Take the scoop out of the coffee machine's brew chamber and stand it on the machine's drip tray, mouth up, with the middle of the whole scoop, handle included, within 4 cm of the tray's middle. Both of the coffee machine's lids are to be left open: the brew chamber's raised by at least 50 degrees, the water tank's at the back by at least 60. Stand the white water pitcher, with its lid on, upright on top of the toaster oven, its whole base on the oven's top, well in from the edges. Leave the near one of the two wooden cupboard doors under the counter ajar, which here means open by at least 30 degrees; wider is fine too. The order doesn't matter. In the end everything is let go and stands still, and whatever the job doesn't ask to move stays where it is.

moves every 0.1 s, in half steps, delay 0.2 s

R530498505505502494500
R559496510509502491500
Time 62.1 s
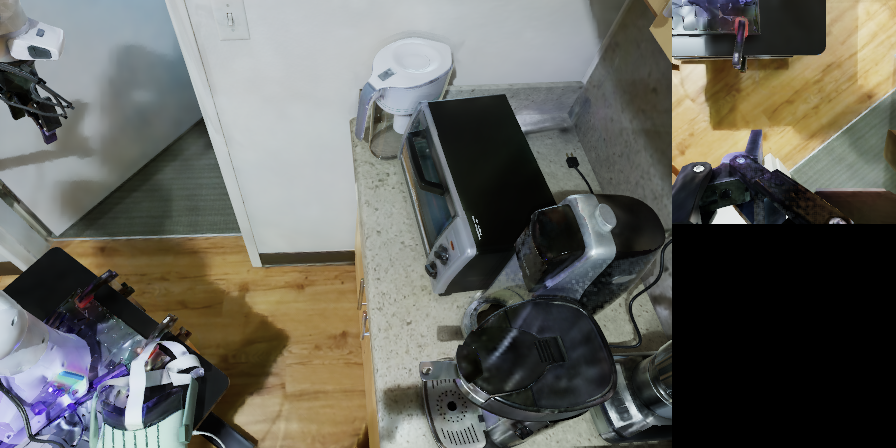C558 R356665407482598488419492559088e338585300

R575494509511502489500
R544498504507502495500
R540498506507502493500
R555496509509502491500
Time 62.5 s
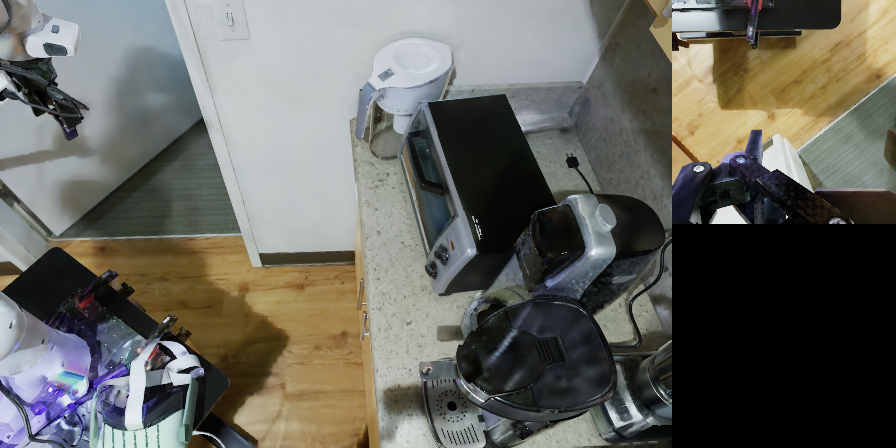C558 R367664409487599494420493559088e337585300

R575494509511502489500
R546498504507502495500
R542498506507502493500
R555496511509502489500
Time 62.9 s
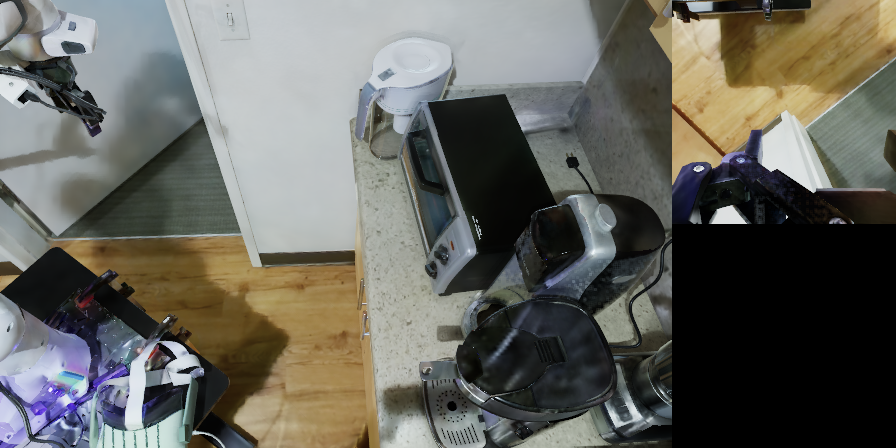C558 R379662411494600500421495560088e337585300

R575494511513502489500
R544498504507502495500
R542498506507502493500
R555496511509502489500
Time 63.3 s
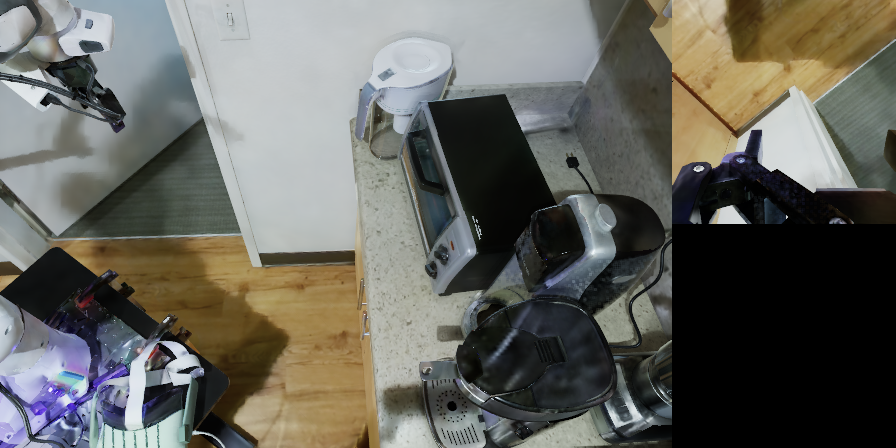C558 R390661413500600507421496561088e337585300

R575496511511504489500
R546500504505502494500
R541496508507500493500
R555492511509502491500
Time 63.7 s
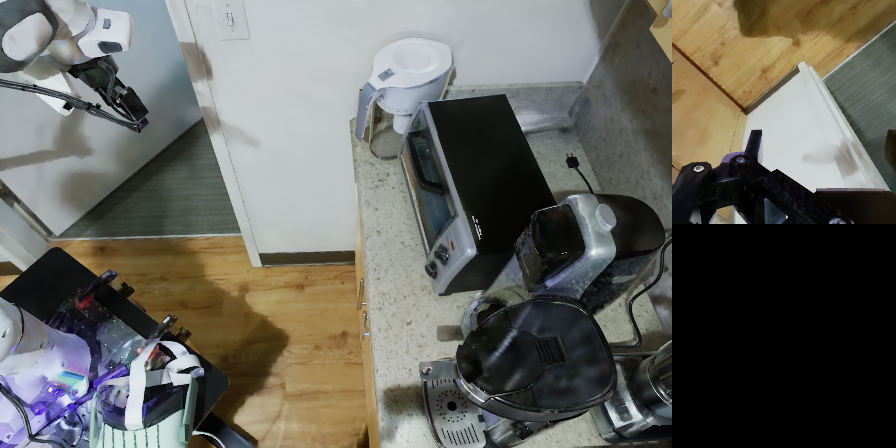C558 R402661415507599513422497563088e338585302

R575494509511504489500
R546500506507502495500
R541496510507500493500
R555492509509502491500
